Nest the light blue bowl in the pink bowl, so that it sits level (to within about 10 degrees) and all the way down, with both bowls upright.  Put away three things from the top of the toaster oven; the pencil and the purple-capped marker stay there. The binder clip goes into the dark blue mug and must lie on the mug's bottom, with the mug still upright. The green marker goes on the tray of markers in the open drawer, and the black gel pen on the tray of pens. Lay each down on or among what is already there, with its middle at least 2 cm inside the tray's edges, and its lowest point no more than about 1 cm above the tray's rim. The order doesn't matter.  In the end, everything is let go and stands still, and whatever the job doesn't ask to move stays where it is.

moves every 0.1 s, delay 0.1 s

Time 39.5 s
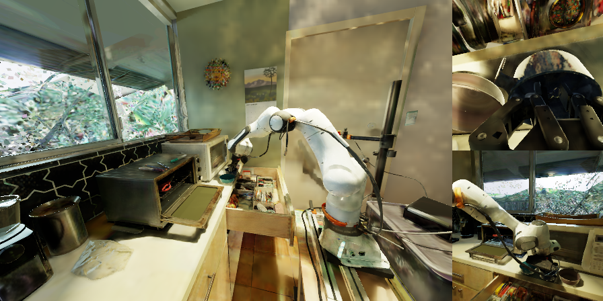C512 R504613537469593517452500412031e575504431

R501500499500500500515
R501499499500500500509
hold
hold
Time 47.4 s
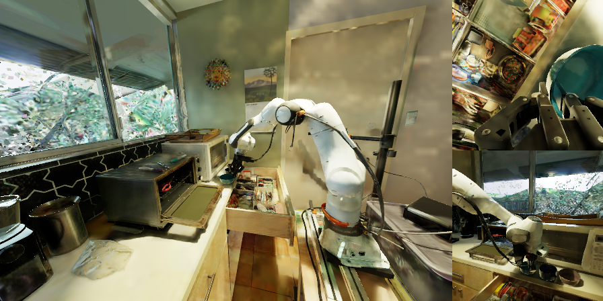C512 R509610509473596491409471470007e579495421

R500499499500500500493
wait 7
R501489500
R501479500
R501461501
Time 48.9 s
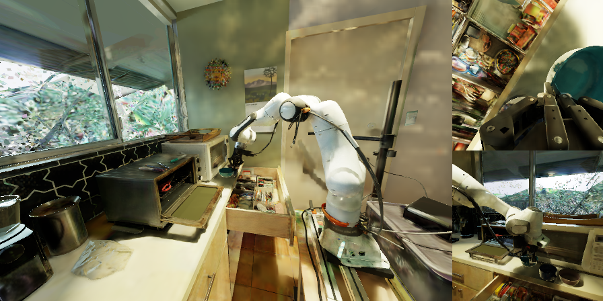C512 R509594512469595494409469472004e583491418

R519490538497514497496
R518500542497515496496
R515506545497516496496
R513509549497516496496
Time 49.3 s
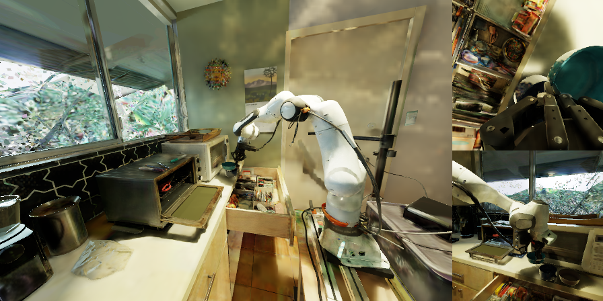C512 R515590523469595498406469485004e584492421

R511510551497516497496
R509509551497516497496
R508508552497517498496
R506507552496517498496
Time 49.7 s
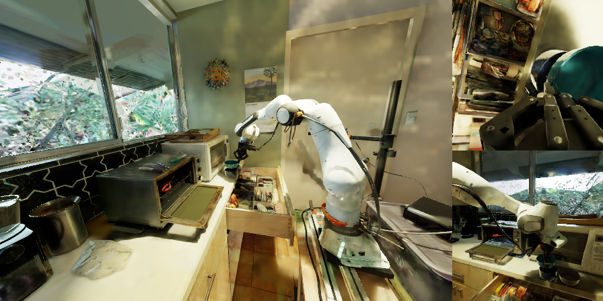C512 R521592537470595503405470500004e583497427

R505507551496516499496
R501507538497511499496
R500507535497510499496
R498507530497509498496
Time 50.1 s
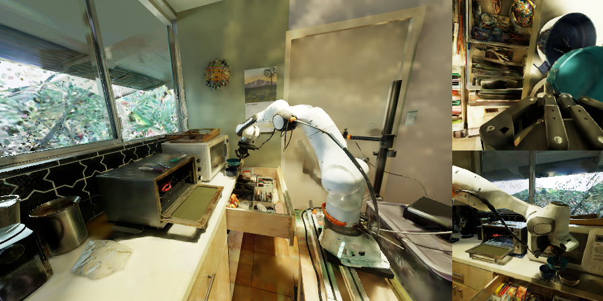C512 R524593548470595506406469512004e581503433

R498505529497509498496
R498505526497508498496
R498505522497507498496
R498505519497506499496
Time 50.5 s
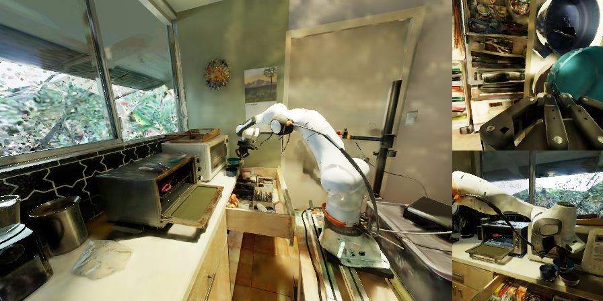C512 R525593555470595508407470520004e581507437

R497505516498505499496
R497505514498505498496
R496505511497504498496
R496504510497504498496
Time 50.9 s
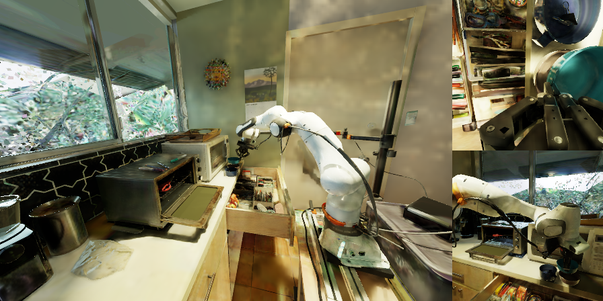C512 R526593559471595509408469524004e580510440

R497504511497504498496
R497505510498503498496
R497505507498502498496
R496505504498502498496
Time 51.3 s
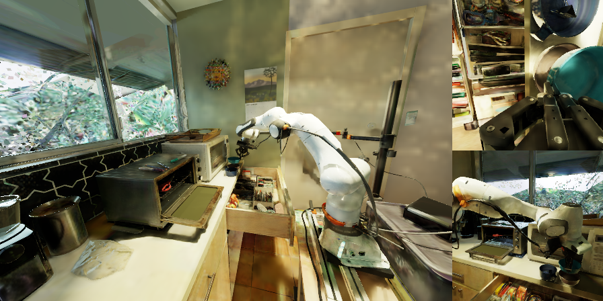C512 R526593561471595510408469526004e580512441

R496504502497501498496
R496504502497501498496
R496504502497501498496
R496503503
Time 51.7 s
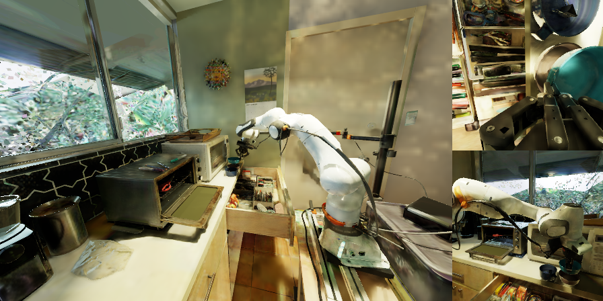C512 R526594561472596508408471527004e580514442

R496501503
R496498502
R497497501
R498497500
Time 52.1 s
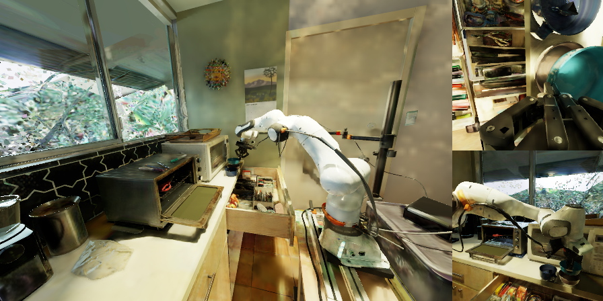C512 R525595562473596507408472528004e579516443

R500498499
hold
R502500499
R501500498
R501500498
R501500498
R501500498
R501500498
R501500498
R501500498
R500509498
R499516498
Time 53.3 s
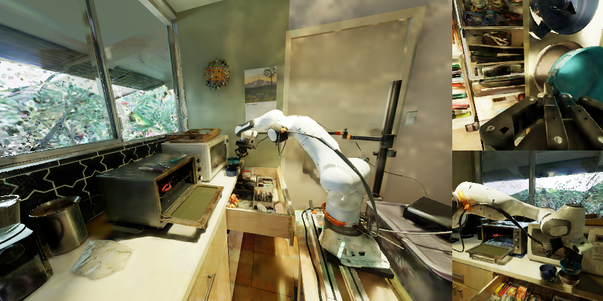C512 R525595562473596507408472528004e579516443

R498517499
R497518501
R496517503
R496516505503499501496
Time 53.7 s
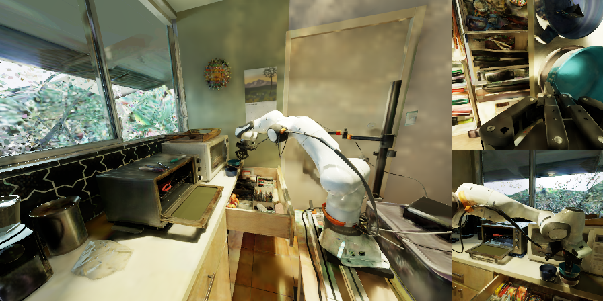C512 R526600561473596505408473529004e578517444

R495513505503499501496
R495511505503499502496
R495511505503498502496
R496510506503498501496
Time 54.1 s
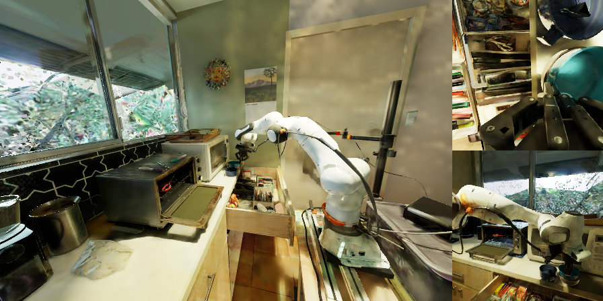C512 R526603560473596505408473530004e578517444

R496510506504498501496
R496510506504498501496
R496508506503498501496
R496506505503498501496
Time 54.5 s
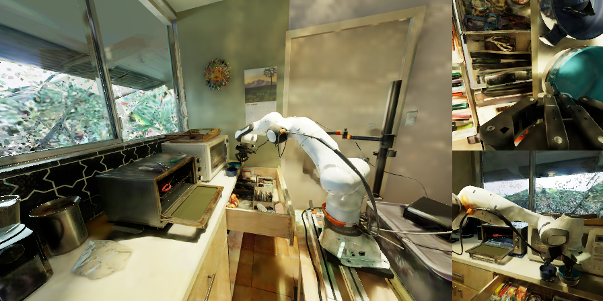C512 R526605561473596506408473530004e578518444

R496503505503498501496
R496502506503498501496
R496502506503498501496
R496502506503498501496
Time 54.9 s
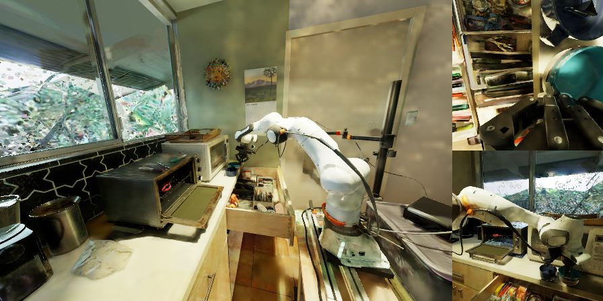C512 R526605561473596506408473529004e578518444

R497502505503499501496
R498502503
R500502502
hold
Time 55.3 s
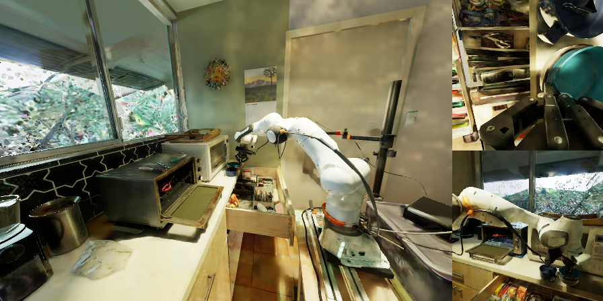C512 R524606562473596508408472527004e578518444

hold
hold
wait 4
R499499499500500500522
R500499499500500500522
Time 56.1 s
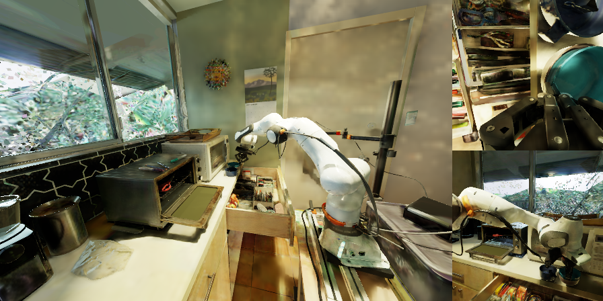C512 R525606562472596508408471527005e578518444

R500499499500500500521
R500499499499500500511
hold
hold
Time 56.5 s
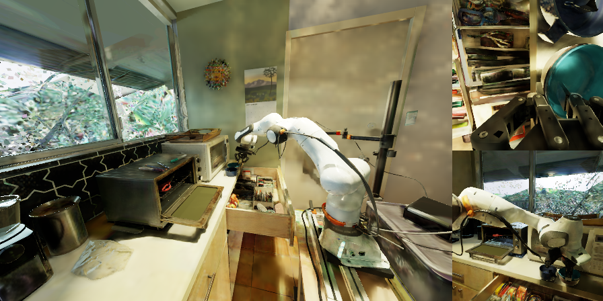C512 R525606562472596508408471527026e578518444

hold
hold
hold
hold
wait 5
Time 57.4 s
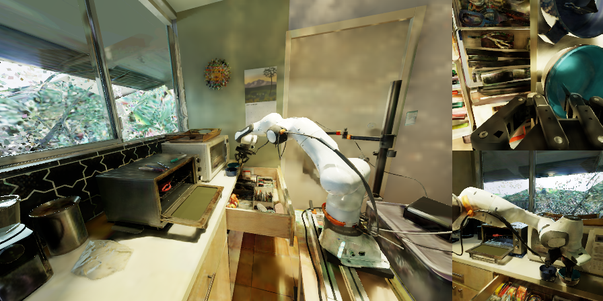C512 R525606562472596508408471527026e578518444

hold
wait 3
R503490500
R506480499
R508462492
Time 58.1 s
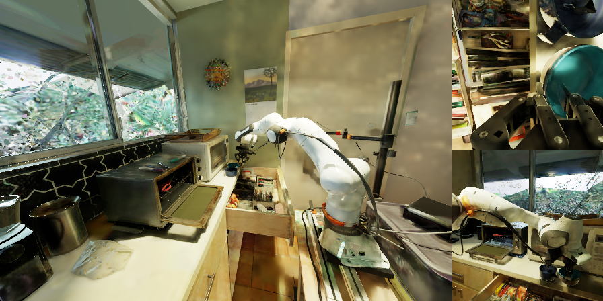C512 R525604562472596507408471527026e578517444

R509448485
R501446469502496498500
R494451455503493497500
R488465446503491495500
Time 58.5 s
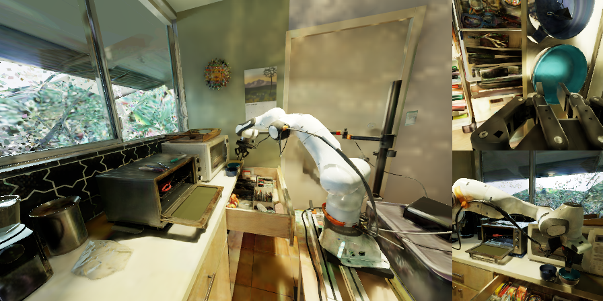C512 R524589559470595508408469524026e580510439

R485477443503491495500
R487486447503491495500
R489489451504492496500
R490489455505493496500
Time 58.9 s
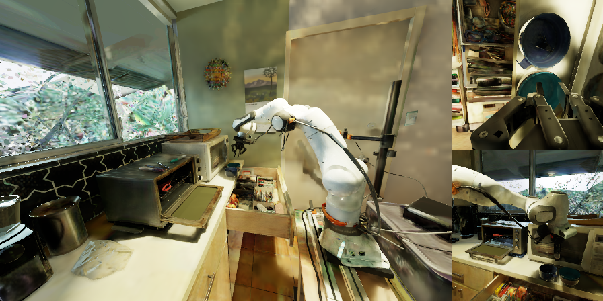C512 R516581544472596506405471515026e580501430

R490489457506493497500
R489487457506493497500
R488486456506493497500
R489486458506493497500
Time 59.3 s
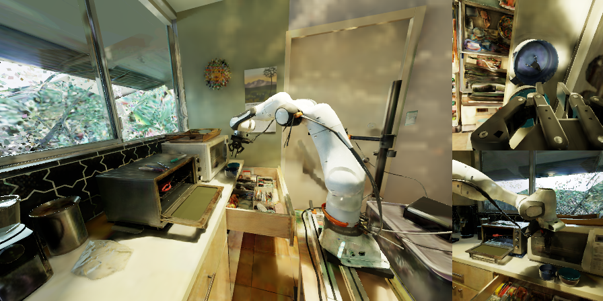C512 R509576533474596507404473507026e581494422

R488486457506494498500
R487486457506494498500
R488487459505494498500
R487487459505494498500
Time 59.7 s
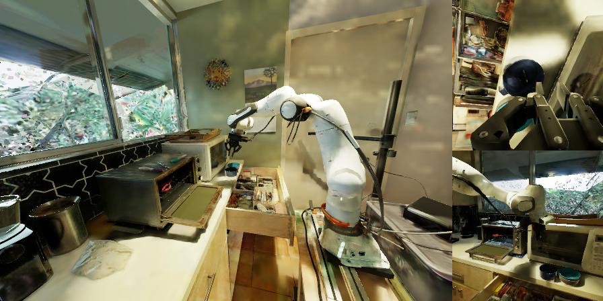C512 R503570521474596508403474498026e583489415

R487487459506494498500
R487487461506494498500
R486487460506494498500
R486487460506494498500
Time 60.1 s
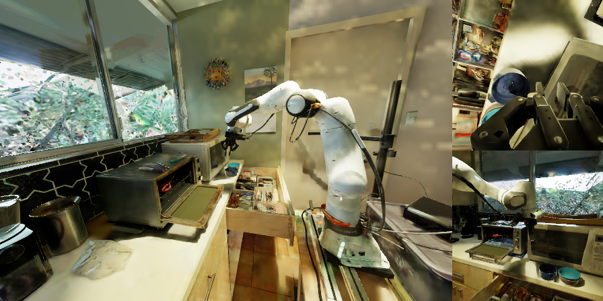C512 R496565509475597508403476490026e585486409

R486487461506494498500
R486487461505494498500
R485487461505494498500
R486489462505494498500
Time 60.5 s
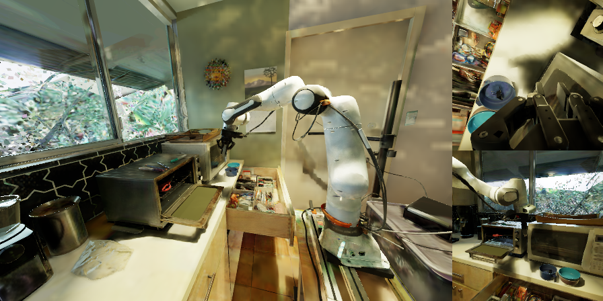C512 R489560498476596510404478482026e587483404

R485489461505494498500
R485490460505493498500
R485490462504494498500
R484491462504494497500
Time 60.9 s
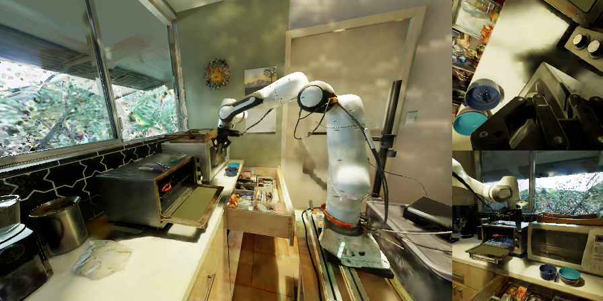C512 R482555487475596512406479474026e588482400

R483491462504493497500
R482491464504493497500
R480491465505493497500
R478491466505494497500
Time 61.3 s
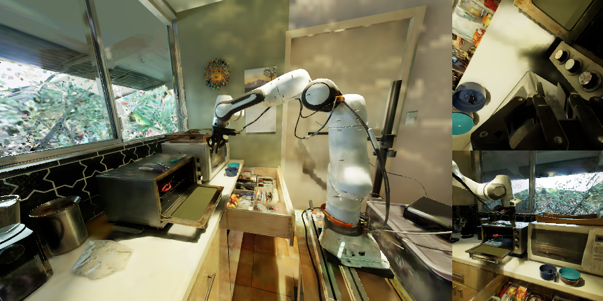C512 R475552475476596512408481466026e588481398

R477491468505494497500
R474491468504494497500
R472491469504493497500
R470493472505494497500
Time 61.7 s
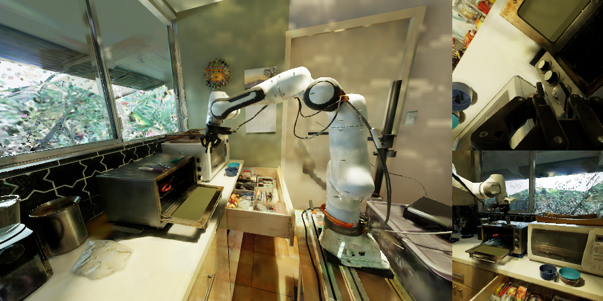C512 R467548463476596513411484458026e587481396

R467495474505494497500
R464498474505493497500
R464499475505493497500
R462499476505493497500
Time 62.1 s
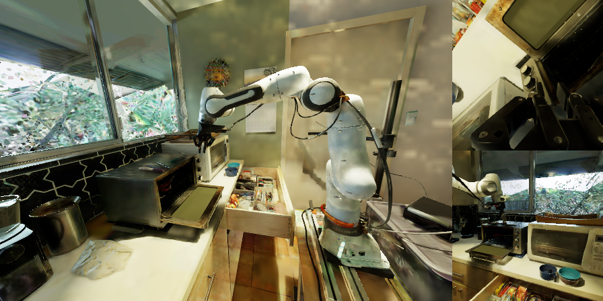C512 R458545453477596514414486451026e583483395

R460499475505494497500
R460499476505494497500
R459499476505494497500
R457499476505493498500
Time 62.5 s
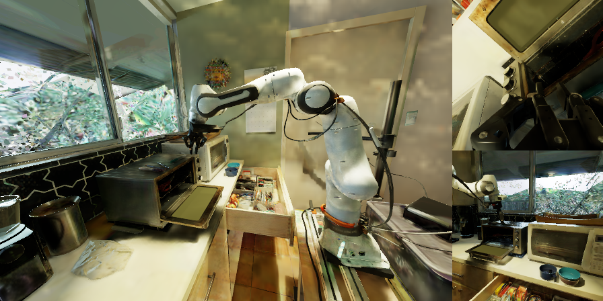C512 R448544444478596515418490444026e577486395

R458499477505494498500
R457499476505494498500
R456499475505493498500
R457499475505493498500
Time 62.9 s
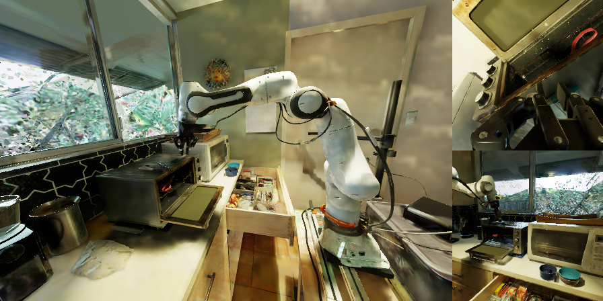C512 R438543436478596516422492438026e569490395

R467500484504496498500
R470501487504496498500
R472501489504496499500
R473500489504496499500
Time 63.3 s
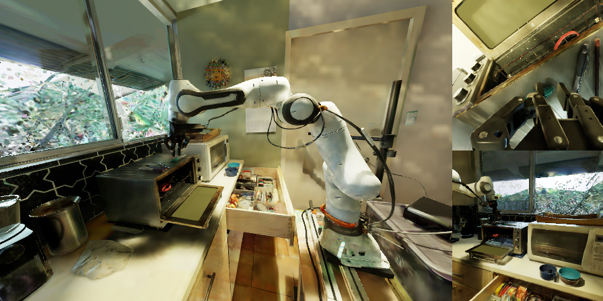C512 R430542430478596516425494435026e562495395

R476501489504496499500
R478501490504496499500
R480502492504496499500
R482502493504497499500
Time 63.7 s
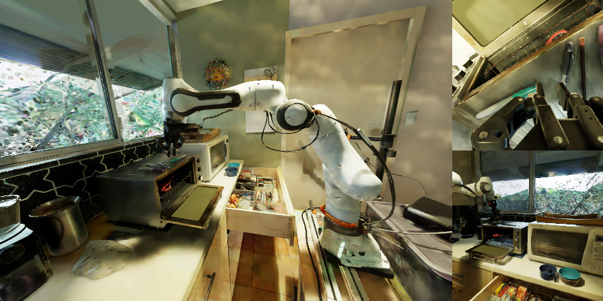C512 R426541427479596517426495433026e557499394

R483502494504496500500
R486502495504497500500
R487502495504497500500
R487502494504496499500
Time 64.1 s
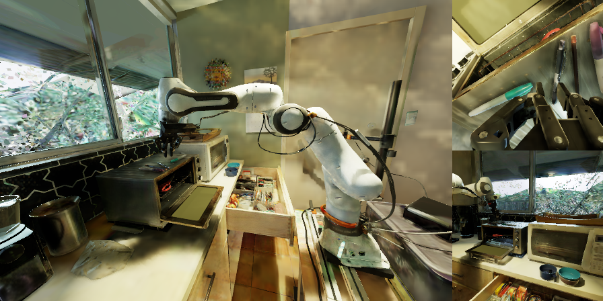C512 R423541425478596517427496432026e554503394

R488502494504496499500
R489503496504497499500
R490504497504497500500
R492504498503497500500
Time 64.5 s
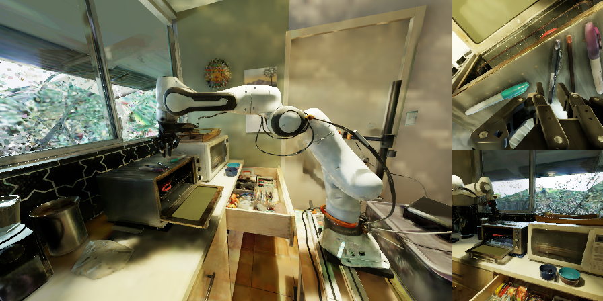C512 R422541424479596517427496432026e552504394

R493503498503497500500
R493502498503497500500
R494503499503498500500
R495503499
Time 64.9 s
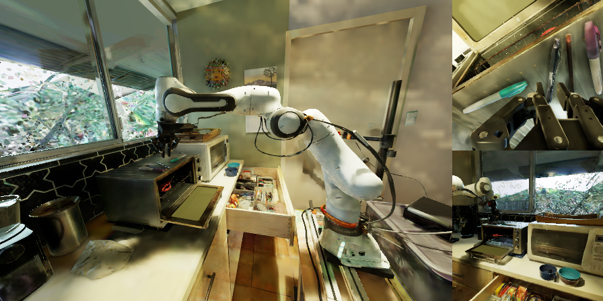C512 R421541424479596518428497430026e551505394

R497502500
hold
R500498502
R501498502
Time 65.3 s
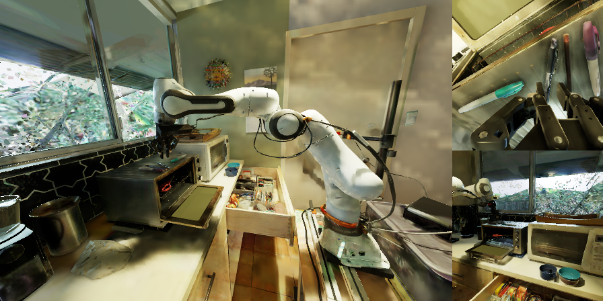C512 R420542424478596519429498430026e550507393

R501499501
hold
hold
hold
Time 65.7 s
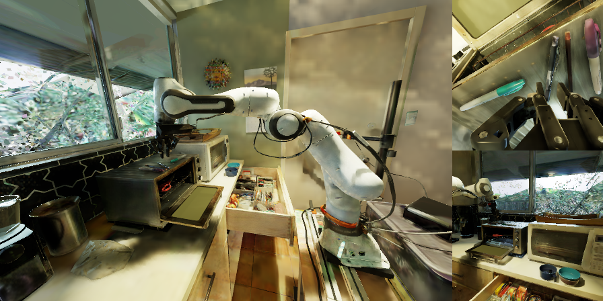C512 R420542424478596520429499430026e550507393

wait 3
R495509500
R491515499500499500500
R489517499
R488518501
R487515502
R487513503
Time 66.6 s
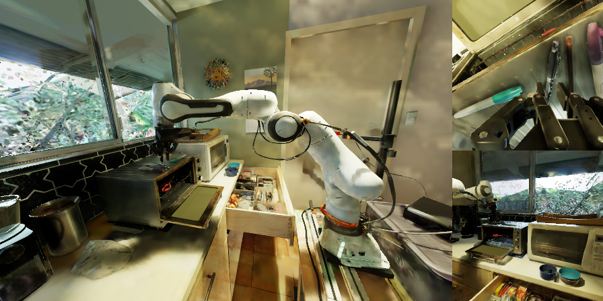C512 R419547424480596519429500430026e549508393

R488509503500499502500
R490508503
R490507503
R490507504
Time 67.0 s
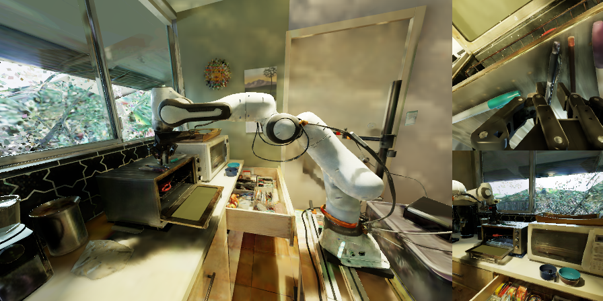C512 R418550424481596519429500429026e547510394

R491507504
R491507504
R492505503
R493503503
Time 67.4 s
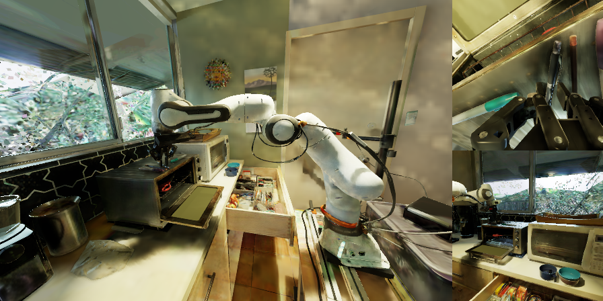C512 R417553425480596519429500429026e547511394

R494501503
R494501502
R494501502
R494501502
R495501502
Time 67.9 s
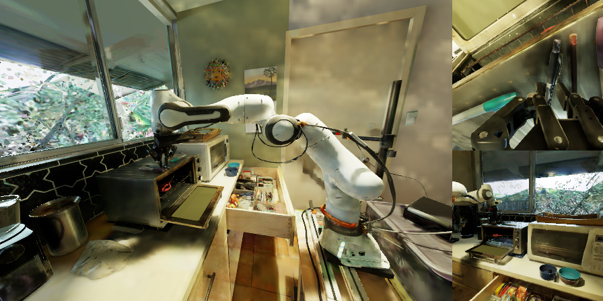C512 R416553425479596520429499429026e547511394

R497501502
hold
hold
hold
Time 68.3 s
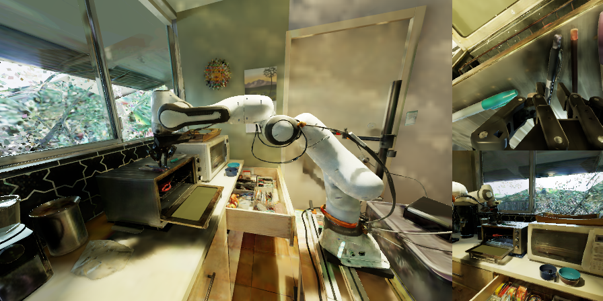C512 R415553426478596520430499429026e546511394

hold
hold
hold
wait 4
R500501498500500500474
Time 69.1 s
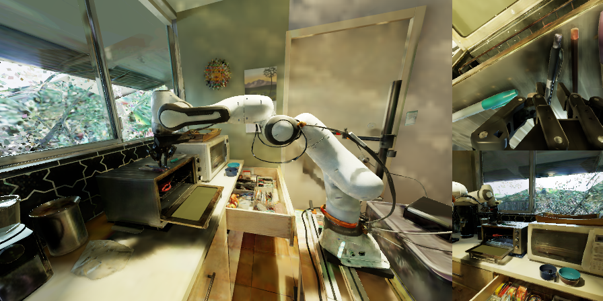C512 R415553426478596519430499429026e547511394

R500501498500500500474
R500501499500500500477
R501501499500500500487
R501501500500500500489
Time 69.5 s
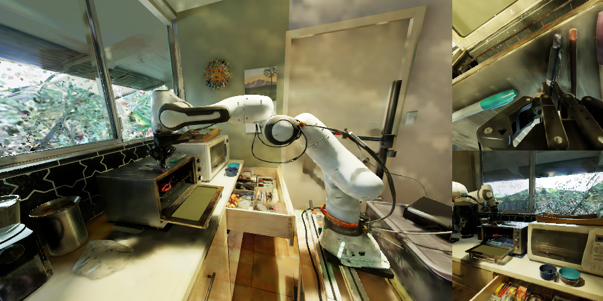C512 R415553425478596519430498429011e547511394

R501501500500500500489
R501501500500500500489
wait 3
R502501500
R505492500
R508482499
R519470505500502499490
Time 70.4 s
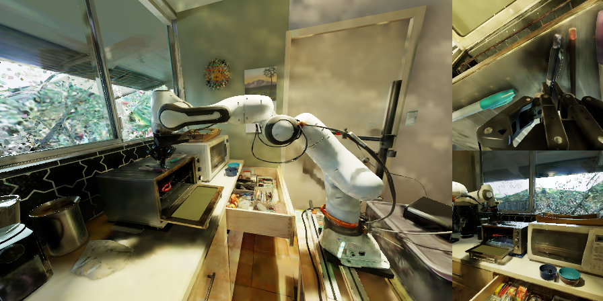C512 R415552425478596519430498429011e547510394

R531457511500503499490
R542462520500505499490
R550471525500507498490
R552483527499508498490
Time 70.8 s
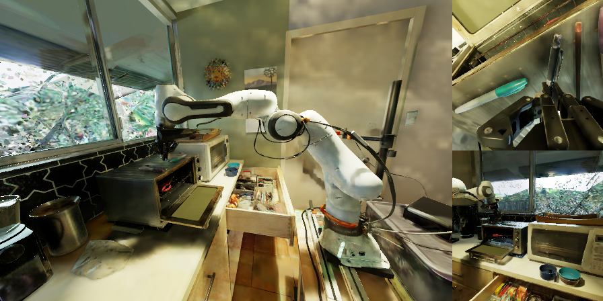C512 R421544430478595521428498431011e552505395

R551492528499509499490
R549496528500510499490
R548498528500510500490
R547497528500510500490
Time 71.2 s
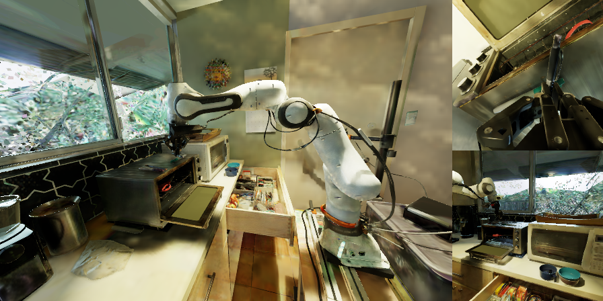C512 R433544439481596522423500436011e562495396

R547495528500510501490
R546494528500510501490
R546494528500510502490
R546494528500510502490
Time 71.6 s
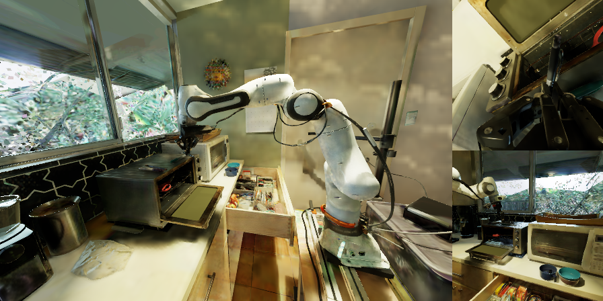C512 R445545448484596524419501442011e571489396

R544494528500510502490
R544496527499510502490
R543497527499511502490
R542498527500510502490
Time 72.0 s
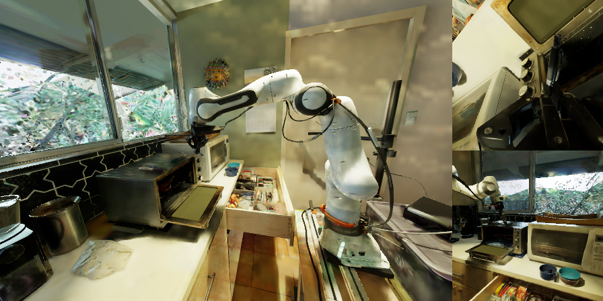C512 R458547457486596525414501448011e579485396

R542500526500510502490
R542502526500510502490
R541503525500510502490
R540504525501511502490
